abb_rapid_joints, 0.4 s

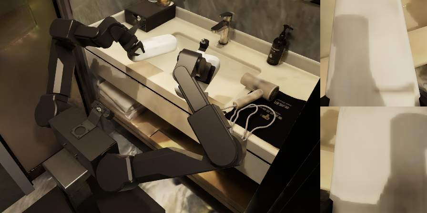R joints -131 45 85 -106 -99 -51 90, 531 -193 142, 60 14 -79, 23 -97 0, 77. L joints 129 -32 -78 110 100 63 -89, 500 92 140, 58 -21 -79, -34 -94 0, 63. Torso joints 260. Base. Camera -137 -606 760, 52 47 -71, 67 -74 0
T_ROB_R: MoveAbsJ [-130.9,44.7,84.6,-105.9,-99.1,-51.1,89.6], vmax, fine, tool0;
T_ROB_R: g_MoveTo 76.5;
T_ROB_L: MoveAbsJ [129.3,-32.2,-78.2,110.1,99.9,63.5,-89.3], vmax, fine, tool0;
T_ROB_L: g_MoveTo 62.7;
Set_torso [260.0];
Set_base [0.0,0.0,0.0];

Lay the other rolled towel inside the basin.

T_ROB_R: g_MoveTo 37.7;
T_ROB_L: g_MoveTo 22.8;
Set_base [17.1,-9.8,0.0];
